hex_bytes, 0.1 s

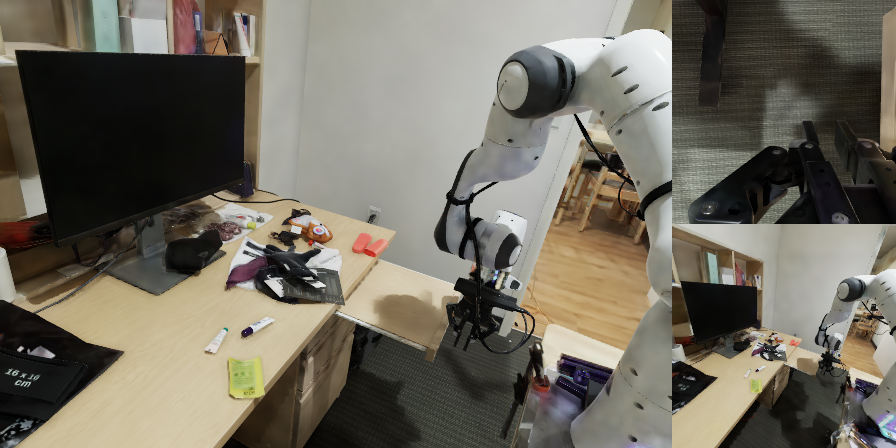R 398 672 813, -18 96 -22, -88 -6 47, 20. Camera 597, 5 42 91, 99 -12 0

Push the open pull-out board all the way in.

8008B981879C8187F8C4D
